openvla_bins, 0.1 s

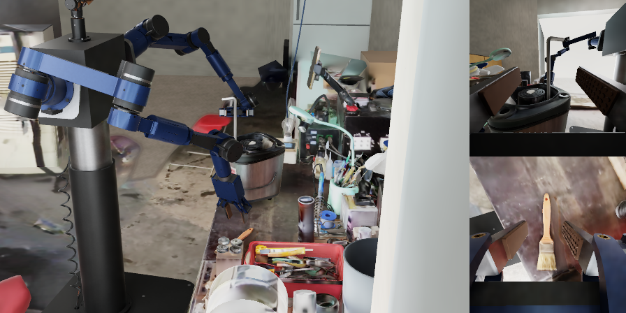R 9 197 1893, 20 75 63, 85 18 -49, 52. L 6 -168 2252, -3 12 -99, -100 -1 2, 74. Camera 969, 0 -93 -37

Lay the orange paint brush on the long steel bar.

125 137 124 126 127 129 179 128 128 128 128 128 128 255
